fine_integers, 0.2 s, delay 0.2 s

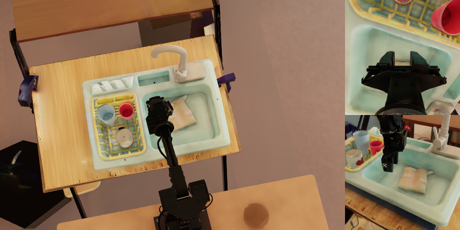R 297 -2 77, 1 0 -100, 97 26 1, 28. Camera 3 30 1304, 24 -6 -97, -24 -97 0
29701,-158,7746,19063,24864,111,2836

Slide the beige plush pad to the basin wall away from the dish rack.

29559,-349,5778,19481,24532,107,2871
